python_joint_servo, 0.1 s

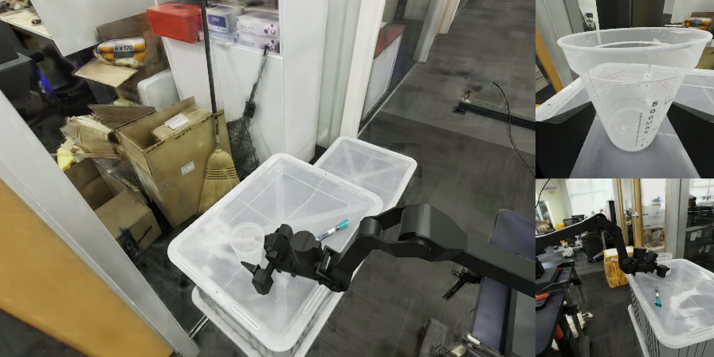R joints 10 168 88 65 1 0, 604 106 45, 95 16 -25, 17 -99 0, 77. Camera 306 399 729, 44 -56 -70, -82 -57 -5
arm.servo_j([0.177, 2.934, 1.539, 1.140, 0.011, 0.002])
arm.gripper.move(0.077)

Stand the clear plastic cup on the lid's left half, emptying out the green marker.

arm.servo_j([0.179, 2.949, 1.551, 1.144, 0.015, 0.001])
arm.gripper.move(0.074)
